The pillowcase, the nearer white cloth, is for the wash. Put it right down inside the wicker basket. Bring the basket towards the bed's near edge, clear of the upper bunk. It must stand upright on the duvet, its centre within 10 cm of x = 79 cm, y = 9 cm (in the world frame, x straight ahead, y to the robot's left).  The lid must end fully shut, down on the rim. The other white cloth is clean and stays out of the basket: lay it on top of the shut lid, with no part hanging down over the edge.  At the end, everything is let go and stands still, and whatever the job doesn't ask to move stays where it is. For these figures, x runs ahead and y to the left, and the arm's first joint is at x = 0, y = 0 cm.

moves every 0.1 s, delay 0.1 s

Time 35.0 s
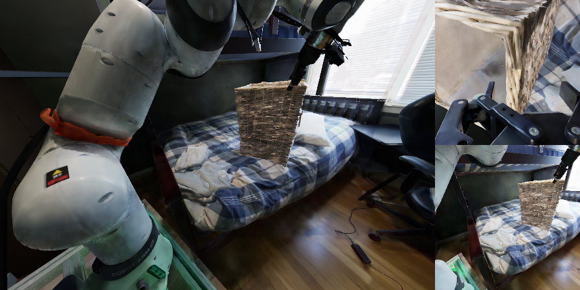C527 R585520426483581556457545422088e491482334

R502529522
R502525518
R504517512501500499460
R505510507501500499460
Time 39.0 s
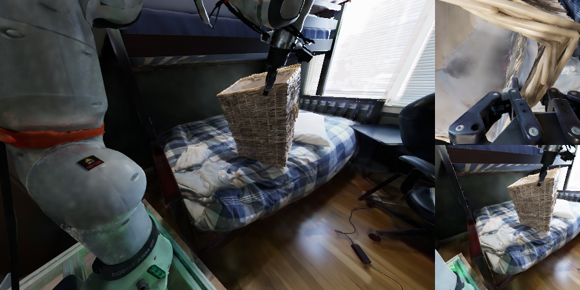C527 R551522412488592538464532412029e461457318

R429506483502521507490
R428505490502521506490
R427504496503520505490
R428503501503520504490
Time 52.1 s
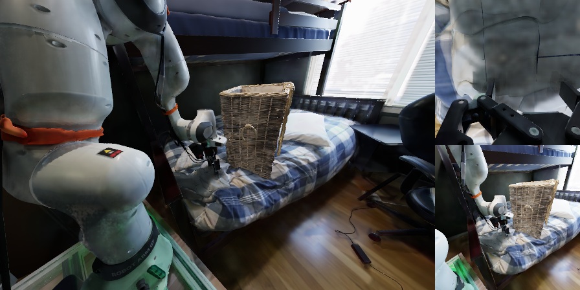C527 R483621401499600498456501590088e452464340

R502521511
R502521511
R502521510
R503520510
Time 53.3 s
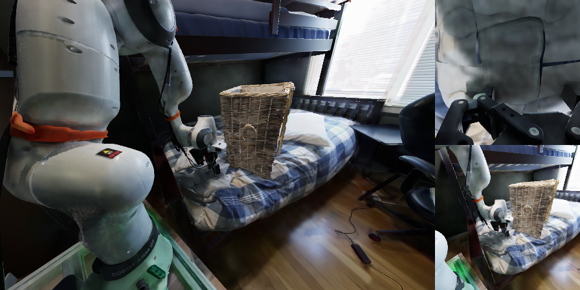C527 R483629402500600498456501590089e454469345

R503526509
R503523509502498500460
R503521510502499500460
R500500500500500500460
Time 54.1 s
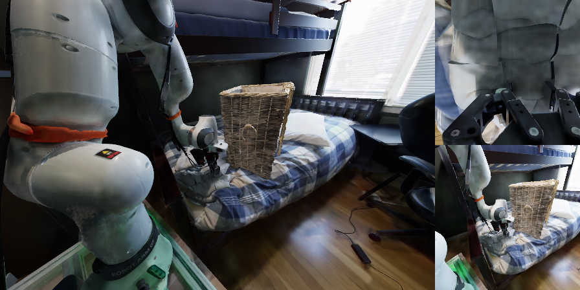C527 R484626399498600497458502591035e454467343

R498499506500499499465
R498487506500499499471
R498472506500498499471
R498459506501497499471
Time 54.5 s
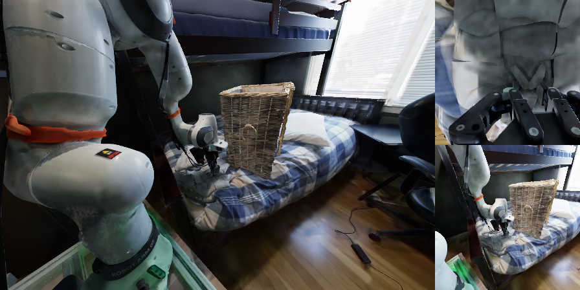C527 R483624399498600497457502590028e453465340

R499436504502495498490
R499418502502493497473
R499405498503492497473
R497398496503491497473
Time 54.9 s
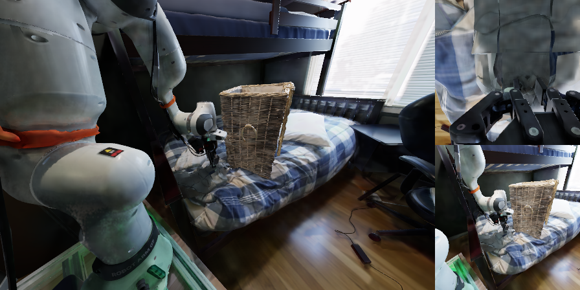C527 R484605402500600498451502587027e450458327

R497397494504490497490
R497399493504490496490
R499401493504489495490
R502402494504489495490
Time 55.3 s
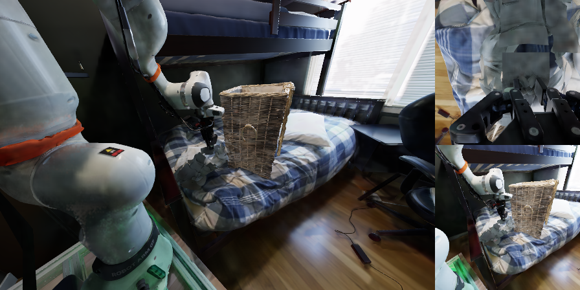C527 R483576400501600501444500583027e445451304

R507402497505489494490
R511402499505489493490
R517403499505490492490
R521404499505491492490
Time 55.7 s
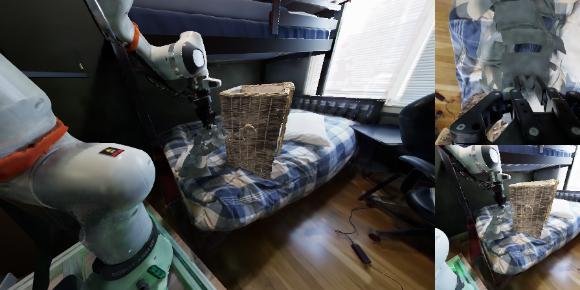C527 R484547398504600507436498577027e441451285

R525405499506492491490
R528405499506493491490
R529405500506494490490
R530405500506494490490
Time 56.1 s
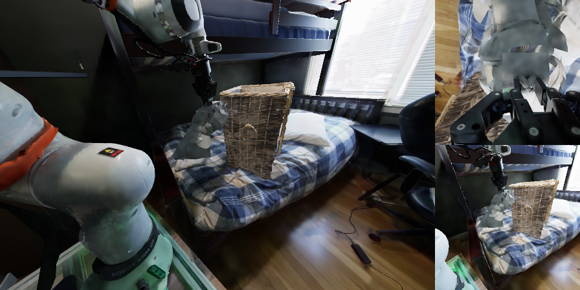C527 R490520396509599514431496572027e438452275

R530405501505494490490
R530405502505494490490
R531404503505494490490
R531404505505494490490
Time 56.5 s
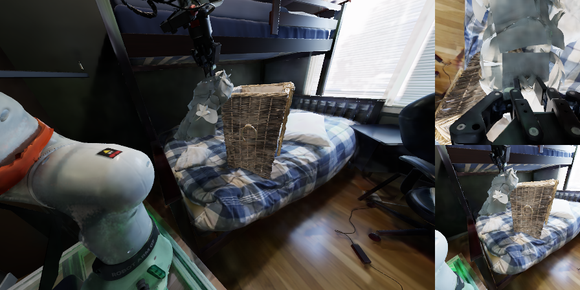C527 R495495394514597521427495568027e437453271

R532404505505494490490
R534404507504495490490
R539406515505495489490
R544408524506495489490
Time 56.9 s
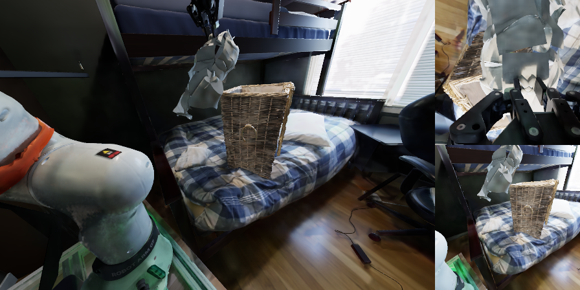C527 R501468390519594530423495563026e437453273

R551424541507496488490
R555438555508497488490
R556459569509498489490
R558473579510499488490
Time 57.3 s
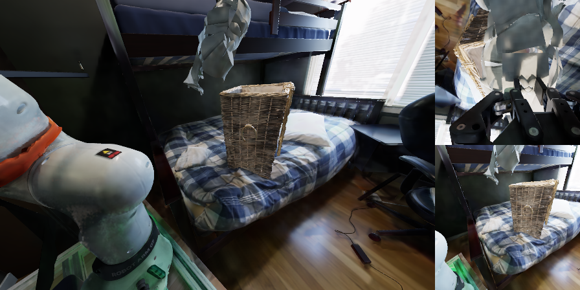C527 R513444396527588540420497559026e441451283

R558484584511500488490
R557490584512500488490
R556493583512500488490
R556494580512500488490
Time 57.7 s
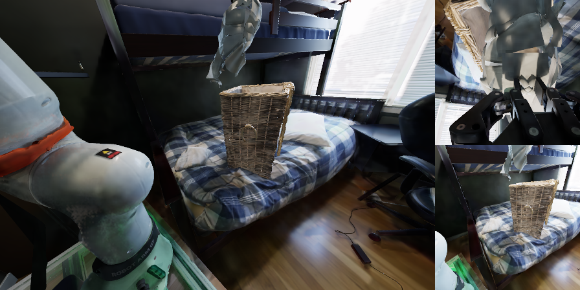C527 R527442415534580549419498559026e445450296

R555494579513500488490
R555494579513500488490
R555494580513500488490
R555494580512500487490
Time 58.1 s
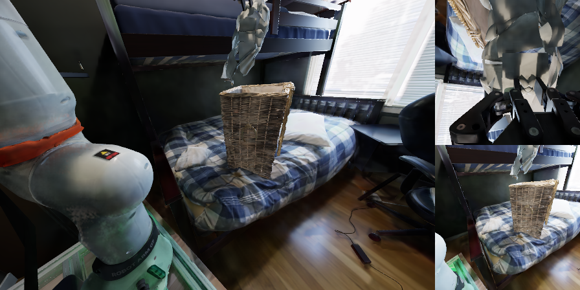C527 R539442431540571558419497559026e449451307

R555494580512500487490
R555495581512500487490
R543496563509500489490
R530496546506501491490
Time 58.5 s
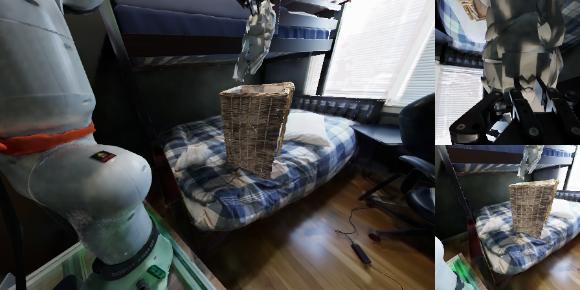C527 R553442450546560565419497559026e455456321

R518495530504500494490
R510493521503500495490
R508493516503500496490
R507496515502500496490
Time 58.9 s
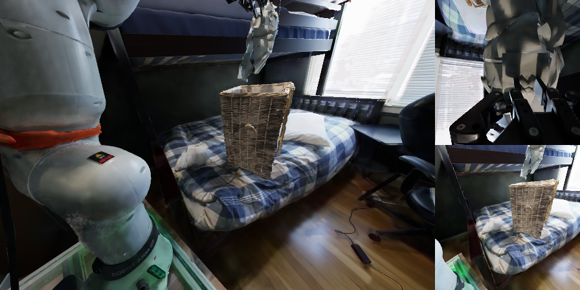C527 R556440454548558566420498559026e458459327

R507500515501500497490
R506502512
R505502508
R502500503
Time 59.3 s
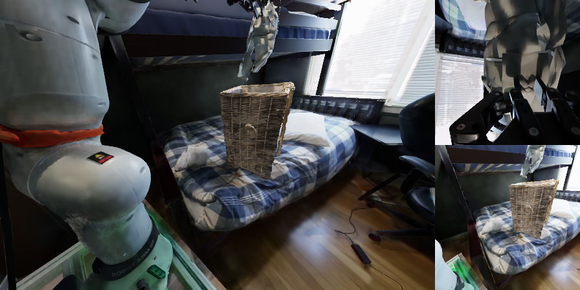C527 R558441458549556567420500559026e459460330

R500498499
R498497497
R497498497
R497501497
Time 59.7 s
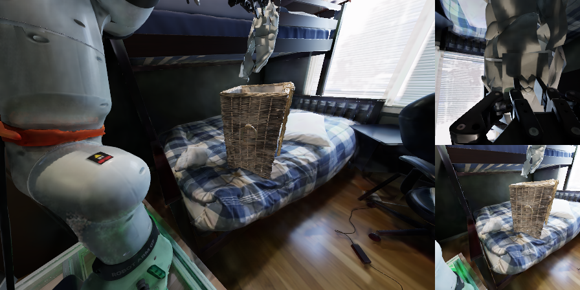C527 R558440458550555567420500560026e460461331

R497503498
R497503498
R497503498
R497503498
R498503497
R498503497
R498502497
R498501497
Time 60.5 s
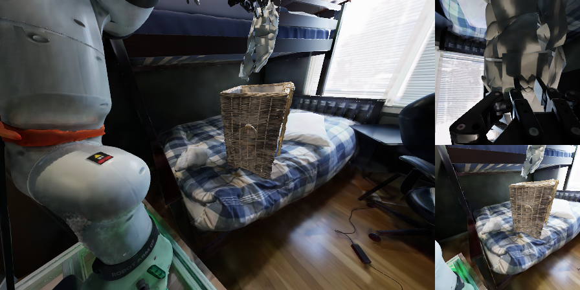C527 R558440458550555567420500559026e460461331

R498500498
R499500498
hold
hold
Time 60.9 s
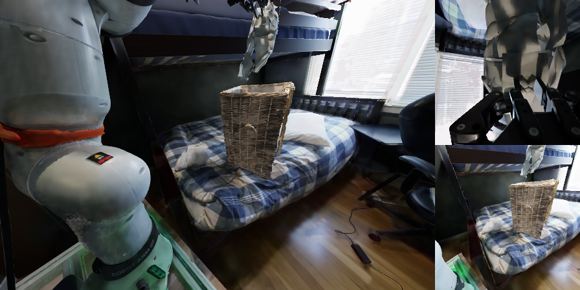C527 R557440457549556567419500559026e460461330

hold
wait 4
R502524501495500503490
R504549501490500507490
R506570501485500510490
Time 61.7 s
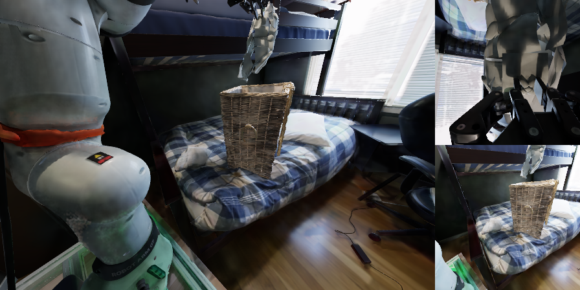C527 R557445457547560565419500559026e460461331

R508580502483500512490
R510582503483500512490
R511581505483501512490
R512580506484501512490
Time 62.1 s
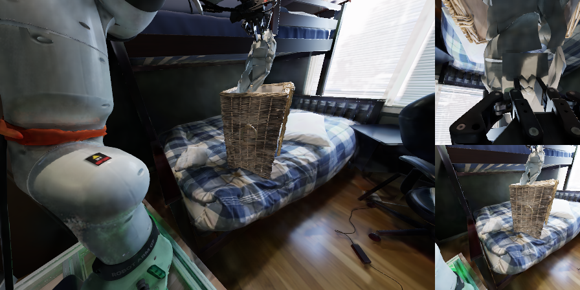C527 R558470455538577552419500559026e462464334

R512578507484501512490
R512576508485500511490
R512576509485500510490
R511577509487501509490
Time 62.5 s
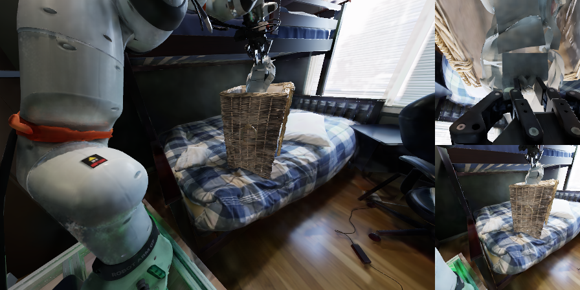C527 R559495454526589537419500558026e467469340

R509578509488501508490
R507580509489501508490
R506580508489501507490
R506579506490501507490
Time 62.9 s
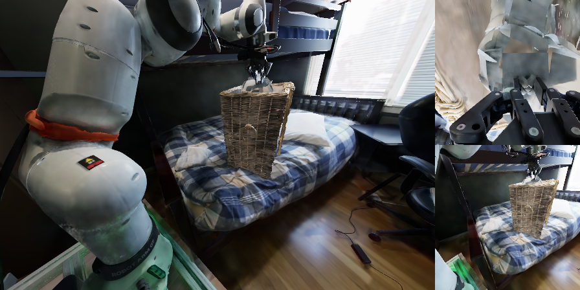C527 R559520455517595524419500558026e472477346

R506578505491501506490
R506576503493501505490
R505575502494501504490
R504566501496501502490
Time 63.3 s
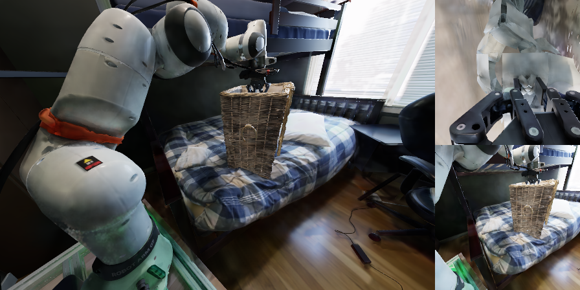C527 R558543454510598515419500558026e475484351

R504557501498501501490
R503550501
R503546500500501500490
R503532501
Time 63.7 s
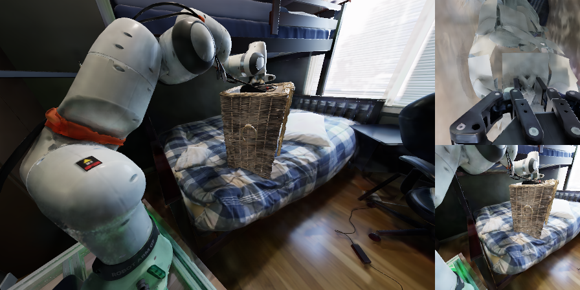C527 R558560453508599511419500558026e476487353

R504519502
R505508503501501499531
R506502504502501498531
R506501505502501498531
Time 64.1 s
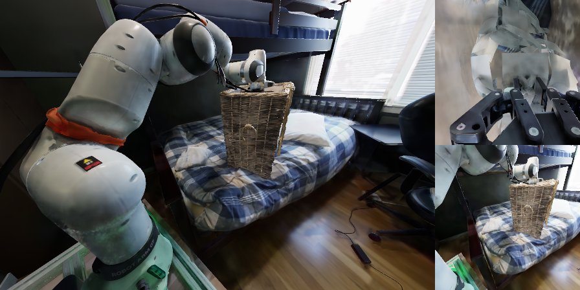C527 R558564453507599511419500558035e476487353

R505501503501501499523
R503503501500501500513
R503503501
R502503501
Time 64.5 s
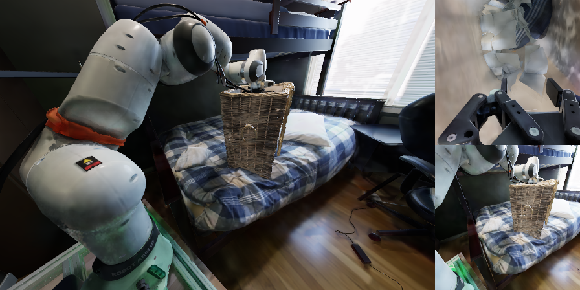C527 R558564453508599512419500558058e476487353

R502502501
R502501502
R502500502
R502499502
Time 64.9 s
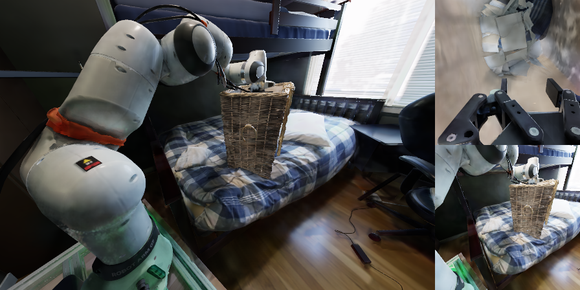C527 R559565453508599512419500559058e476488353

hold
hold
hold
hold
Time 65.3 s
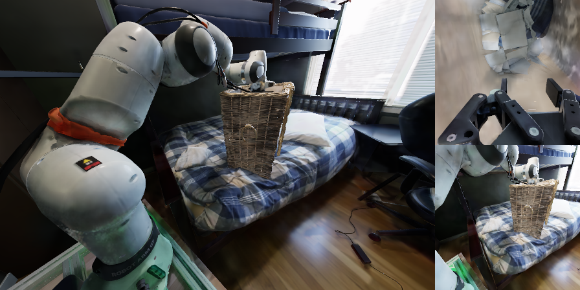C527 R559564454509599512419500559058e476488353

R498500498
R498500498
R498500498
R498500498
R498499499
R499499499
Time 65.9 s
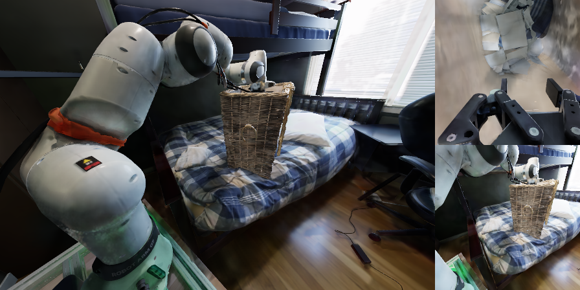C527 R559565454508599512419500559058e476488353

hold
hold
R497473496502501498495
R495447493503502497495
R492424489505501496500
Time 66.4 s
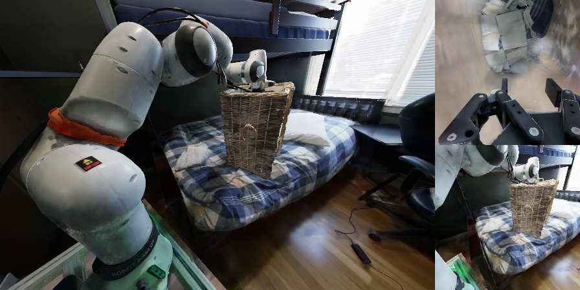C527 R559561454509599513420500560052e476486352

R488409484505501496500
R485407477507506497500
R483411472508511497500
R480418467513518500500
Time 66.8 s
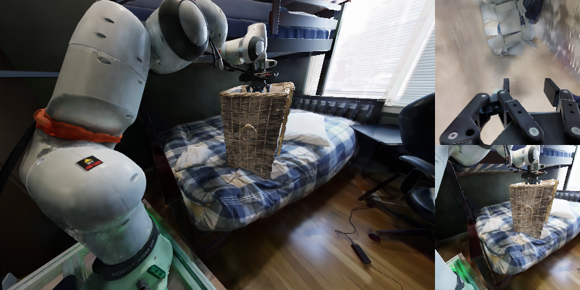C527 R558533453514597521423497564052e471476345

R477423464517523503500
R475426459522523508500
R473429456527521512500
R474451438529516520500
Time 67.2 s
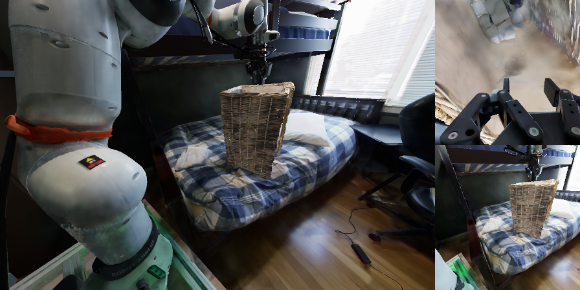C527 R554507445515592536440480577052e464463331

R477473422530512525500
R480496410527510531500
R483510406524507534500
R480517408518507537500
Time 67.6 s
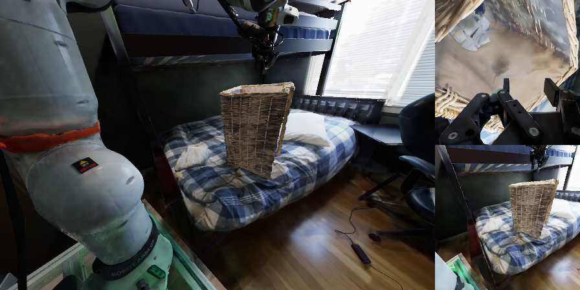C527 R552498423496580560462443573052e458454313

R478517412514507539500
R479515417509511539500
R481513421506514539500
R485520430503520538500
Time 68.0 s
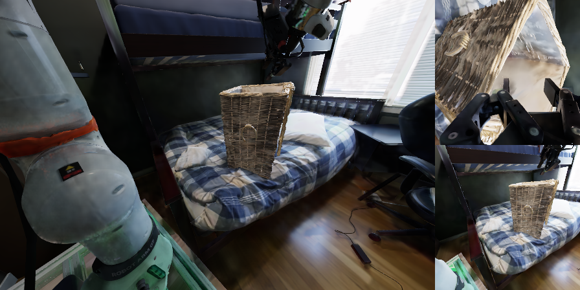C527 R549502396473565571497426567052e456452302

R488527439501525536500
R493541457501530533500
R495552471501533531500
R499561486501537528500
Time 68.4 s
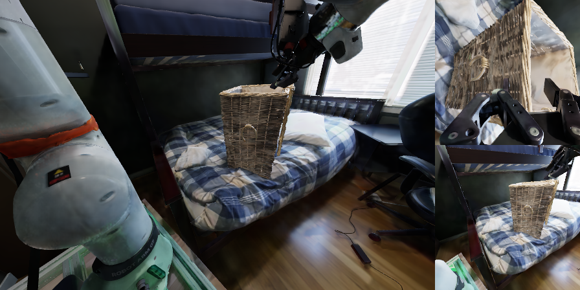C527 R551511380472554579539431561052e455451297

R501566494500539526500
R502567498501541524500
R502565499501542523500
R502563499502542522500
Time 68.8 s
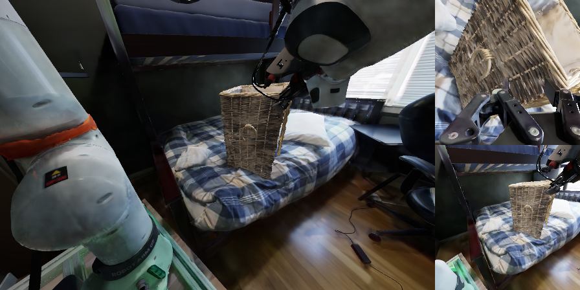C527 R556530379493547588574444536052e453451296

R501563498503542521500
R502564499505541521500
R503566499506540522500
R506572499508537523500
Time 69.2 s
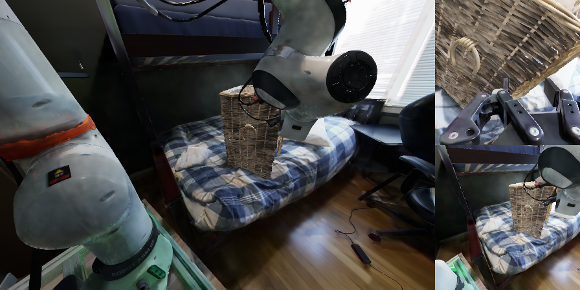C527 R560545381521540589592461496052e454451298

R510579499509535524500
R514587500512530527500
R516592501515526529500
R510571500510516521500
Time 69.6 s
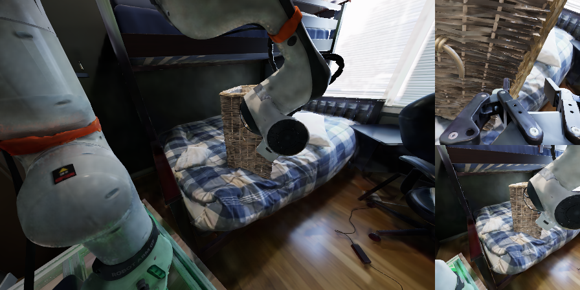C527 R565564383541532585591489460052e462454307

R506550498505509514500
R502527497500504508500
R499511497499502505500
R496505497499501503500
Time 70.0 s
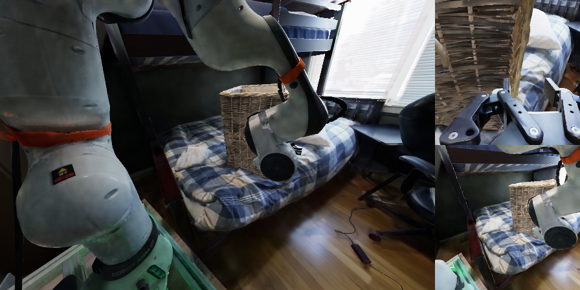C527 R568575383544532584589500454052e470459316

R494505496498501503500
R492507496498501503500
R492506496498501502500
R493505497
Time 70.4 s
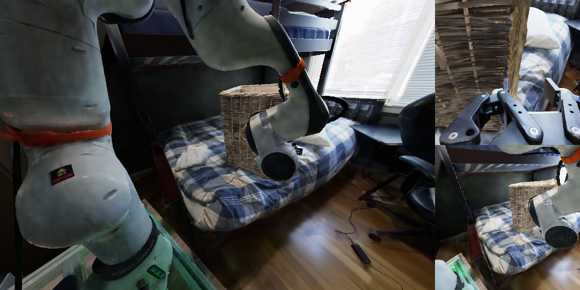C527 R568576383544533584588501453052e470459316

R494502497
R497499498
R498497499
R499496499
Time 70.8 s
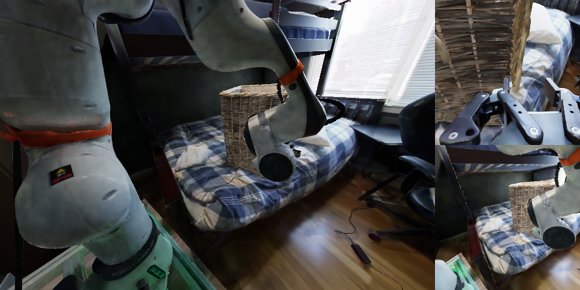C527 R566577382543534583588502453052e470459316

R500496500
R500498500
hold
hold
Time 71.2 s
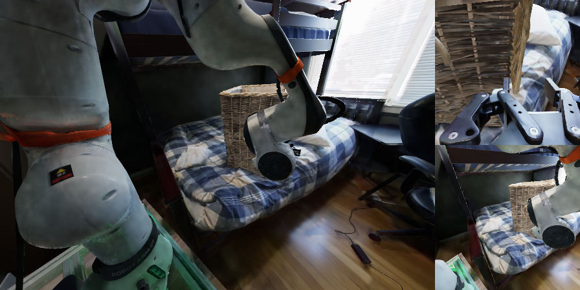C527 R566576382544534583588502453052e469458315

hold
hold
R507513509500498501500
R513526518501497502500
R519525528501497502500
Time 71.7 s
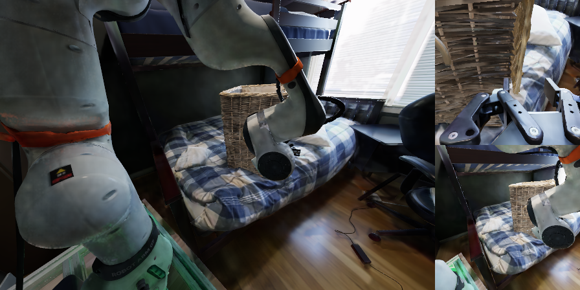C527 R566577383543534583588502453052e470459316

R523523535501498502500
R523518534
R520513530
R518510520500499501500
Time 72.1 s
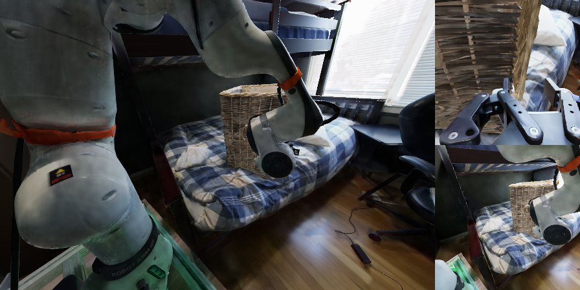C527 R570580391542533584589502455052e474462321

R517509513
R520508507498500499500
R522508504497500497500
R530508503495500494500
